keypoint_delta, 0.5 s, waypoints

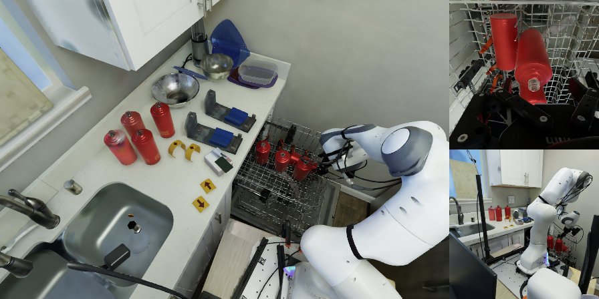R 486 1014 602, -26 91 32, -45 18 -87, 88. Camera 878, 0 83 56, 100 0 0

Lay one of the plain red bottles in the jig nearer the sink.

R536603526371425511400418498
